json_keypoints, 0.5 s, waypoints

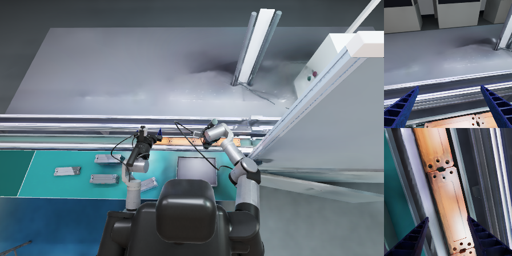R 514 -107 41, 17 26 -95, 97 -22 11, 64. L 535 228 212, 95 -13 -30, -14 -99 -2, 103. Camera 59 -49 1222, 43 3 -90, 2 -100 -2
{"right": {"points": [493.6, -138.4, 155.0, 472.9, -97.2, 36.5, 554.3, -116.0, 45.6]}, "left": {"points": [421.7, 243.4, 247.9, 526.4, 166.6, 211.1, 543.9, 288.8, 213.0]}}

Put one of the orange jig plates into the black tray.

{"right": {"points": [500.9, -140.7, 152.6, 481.8, -99.4, 33.9, 562.8, -118.6, 43.8]}}
